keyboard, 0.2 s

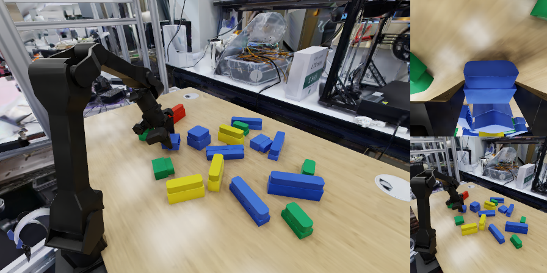R -137 383 563, 36 93 -1, 0 1 100, 60. Camera 414, -2 55 84, 100 4 0

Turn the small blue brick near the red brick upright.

> d8 r21 w18 i9 e9 j1 x5
